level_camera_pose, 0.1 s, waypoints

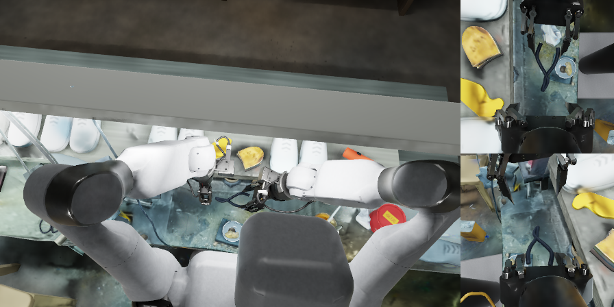R 58 1128 319, -52 85 7, 23 6 97, 56. L -46 1088 340, 9 100 1, -8 2 -100, 87. Camera 1360, 2 92 39, 100 -2 0
R515782330448585507523506597056 L489772335509600501492502400087

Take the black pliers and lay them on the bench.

R524796336450584518544507590040 L488772335508600501491502400088
